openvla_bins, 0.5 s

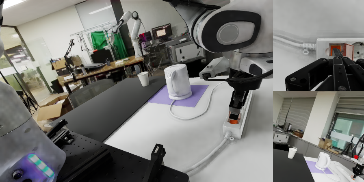R 323 82 444, 13 87 48, 67 -43 60, 0. Camera 382, -28 -90 -34

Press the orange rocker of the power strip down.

130 136 132 128 128 128 0
